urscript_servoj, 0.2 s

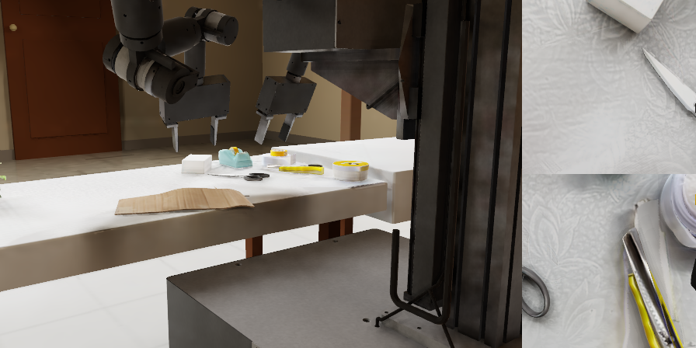R joints 145 -92 34 79 30 -93 -135, 493 -165 95, 38 12 -92, 25 -97 -3, 86. L joints -130 -109 150 -69 -10 85 -55, 520 47 95, 39 -17 -91, -17 -98 11, 86. Camera -644 644 265, 81 -55 -19, -56 -83 0
servoj([2.5250, -1.6059, 0.5860, 1.3867, 0.5193, -1.6310, -2.3607]) # right
rq_move(0) # right
servoj([-2.2653, -1.9030, 2.6155, -1.2060, -0.1751, 1.4815, -0.9566]) # left
rq_move(0) # left

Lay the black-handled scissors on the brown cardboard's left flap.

servoj([2.4921, -1.5976, 0.5824, 1.4313, 0.4997, -1.6176, -2.3748]) # right
servoj([-2.2682, -1.9151, 2.6043, -1.2039, -0.1779, 1.5119, -0.9946]) # left
